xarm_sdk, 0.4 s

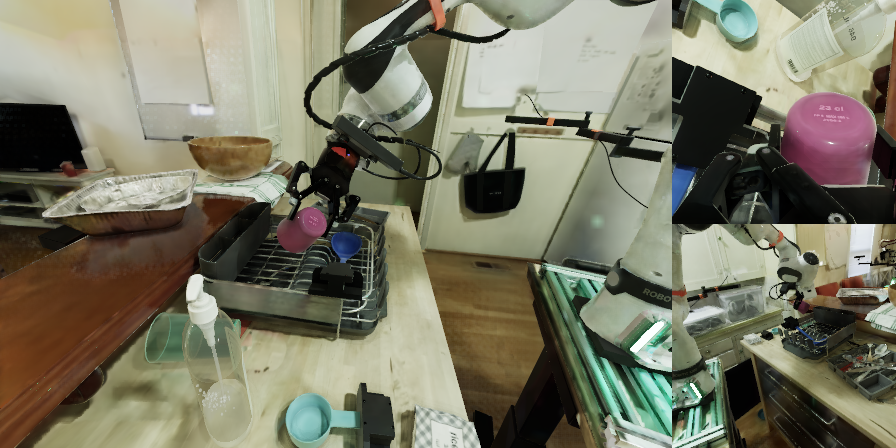R 607 227 237, 12 68 -72, 70 45 55, 63. Camera 385 610 458, 36 -82 -44, -91 -41 3
arm.set_servo_cartesian([607.3, 226.7, 236.6, 142.9, -25.3, 140.8])
arm.set_gripper_position(628)

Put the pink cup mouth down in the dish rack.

arm.set_servo_cartesian([658.4, 203.6, 218.8, 146.7, -48.2, 117.4])
arm.set_gripper_position(235)
